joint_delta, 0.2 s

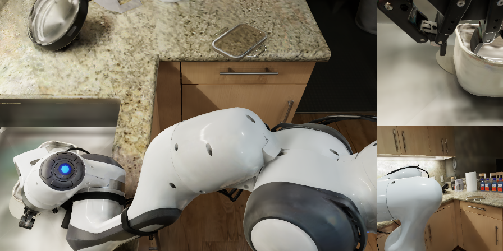R joints 52 73 20 -62 -45 166 14, 344 806 -101, 21 53 -82, 97 -20 12, 40. Camera 2 424 624, 63 -2 -78, -3 -100 0

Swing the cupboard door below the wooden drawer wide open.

R486393480365484527547499
